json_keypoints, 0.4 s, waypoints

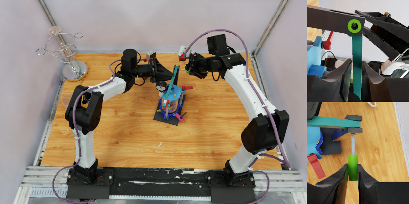R 411 -135 246, 45 59 -67, 89 -29 34, 15. L 386 -45 249, 11 -99 -7, 17 -5 98, 14. Camera -163 7 962, 50 3 -86, 2 -100 -2
{"right": {"points": [357.5, -206.4, 326.4, 395.6, -130.3, 240.1, 426.5, -140.2, 251.9]}, "left": {"points": [373.1, 74.3, 256.8, 389.0, -45.5, 265.4, 383.2, -43.9, 232.2]}}

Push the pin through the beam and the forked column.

{"right": {"points": [359.6, -200.3, 326.8, 403.7, -125.9, 243.0, 421.7, -131.5, 249.8]}, "left": {"points": [373.1, 74.3, 256.8, 387.7, -45.2, 258.6, 384.3, -44.2, 239.0]}}
